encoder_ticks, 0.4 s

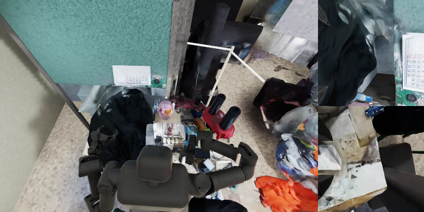R joints 93 -107 -71 -129 5 -24 78, 202 -215 9, -33 7 -94, 20 98 0, 59. L joints 23 10 49 -159 28 61 -35, 373 343 188, 94 -24 -26, -25 -97 0, 94. Camera -129 -23 1232, 56 2 -83, 6 -100 1
3102,829,1240,581,2110,1774,2935,59,2314,2156,2606,235,2370,2743,1649,94

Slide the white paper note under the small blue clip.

3100,832,1238,579,2106,1774,2938,36,2314,2156,2606,235,2370,2743,1649,94
